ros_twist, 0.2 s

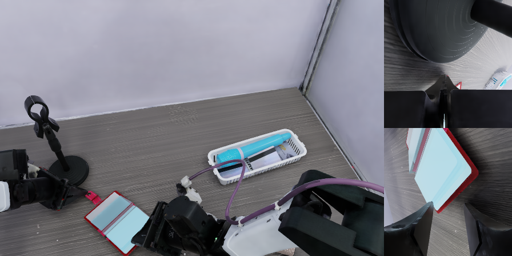R 281 46 29, 57 57 -59, -12 -65 -75, 39. L 455 198 14, 51 -46 -73, 54 -49 69, 0. Camera -41 5 741, 67 -14 -73, -20 -98 1

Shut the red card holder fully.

right_twist: {linear: {x: 0.034, y: 0.023, z: -0.005}, angular: {x: 0.00, y: 0.00, z: 0.00}}
right_gripper: {position: 0.040}
left_twist: {linear: {x: 0.000, y: 0.000, z: 0.000}, angular: {x: 0.00, y: 0.00, z: 0.00}}
left_gripper: {position: 0.000}
